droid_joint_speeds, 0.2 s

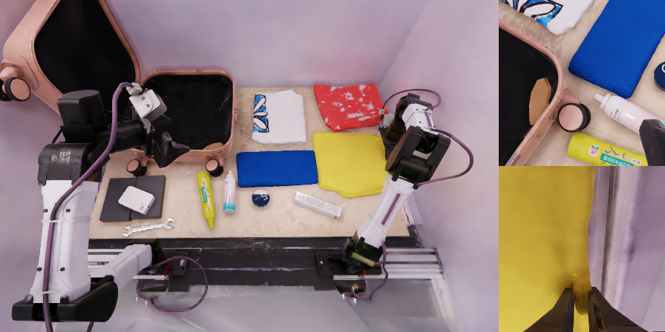R joints -26 137 115 -62 9 -26, 393 -539 21, 2 -17 -98, -1 -98 17, 9. L joints 0 60 82 -53 49 32, 251 187 362, 55 -76 -36, -83 -55 -11, 90. Camera -111 11 858, 48 0 -88, 0 -100 0

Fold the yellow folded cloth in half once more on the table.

[0.05, 0.11, 0.78, -0.68, 0.02, 0.05, 1.00, 0.00, 0.00, 0.00, 0.00, 0.00, 0.00, 0.00]
